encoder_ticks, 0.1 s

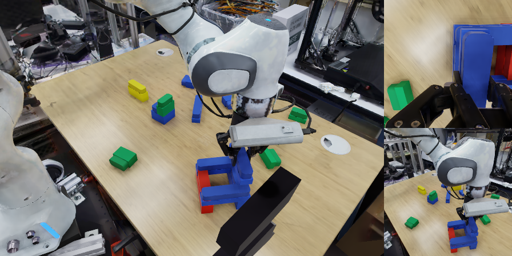R joints -20 5 -3 -134 0 139 -85, 470 -198 127, -2 -2 -100, -89 45 1, 31. Camera 138 -487 624, 40 62 -68, 84 -54 0
1824,2109,2019,523,2047,3634,1076,31

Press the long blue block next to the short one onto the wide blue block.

1814,2125,2020,518,2075,3658,1033,0
